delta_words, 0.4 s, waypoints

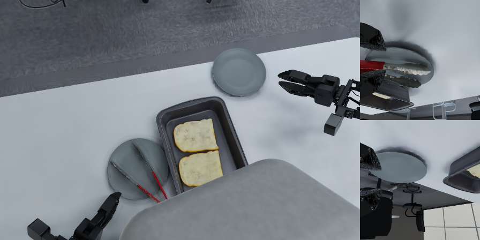R 335 755 397, -74 44 50, -37 -90 24, 33. L -190 809 23, 35 63 70, 32 -78 54, 34. Camera 873, 0 95 32, 100 0 0

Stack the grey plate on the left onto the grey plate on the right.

R right 2 down 1 away 7 tipaway 1 cw 2 tipleft 2 open 1 L left 5 down 4 near 5 ccw 1 tipright 1 close 1
